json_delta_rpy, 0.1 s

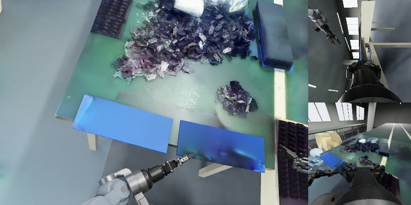R 304 -345 227, 79 22 -57, 27 -96 1, 103. L 315 -115 2, 38 -92 0, 0 0 -100, 13. Camera 149 198 853, 39 -21 -90, -8 -98 19

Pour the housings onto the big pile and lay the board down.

{"left": {"position": {"x": -2.7, "y": 6.1, "z": 0.9}, "rotation": {"roll": -0.1, "pitch": -0.1, "yaw": 0.2}, "grip": 0.39}}
